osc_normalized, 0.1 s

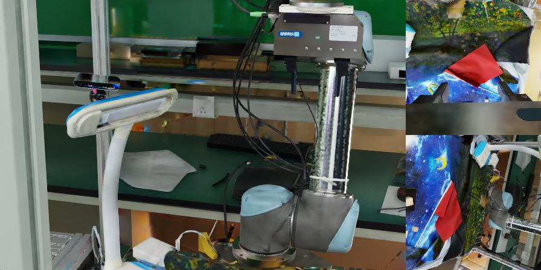R -243 -102 490, -2 -1 -100, -4 -100 1, 63. Camera -1347 -128 755, 93 19 -30, 20 -98 0

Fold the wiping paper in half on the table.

[0.123, -0.034, 0.085, 0.002, -0.005, 0.011, -0.03]
